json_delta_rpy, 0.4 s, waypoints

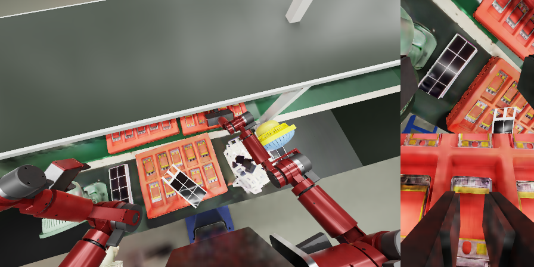R 655 -191 49, 67 1 -74, 1 -100 0, 16. L 419 430 299, 27 1 -96, 64 -75 17, 78. Camera 275 -8 904, 30 -8 -95, -25 -97 0

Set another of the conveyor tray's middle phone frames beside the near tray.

{"right": {"position": {"x": 0.4, "y": 1.3, "z": -16.9}, "rotation": {"roll": 0.0, "pitch": 0.0, "yaw": -1.0}, "grip": 0.18}}
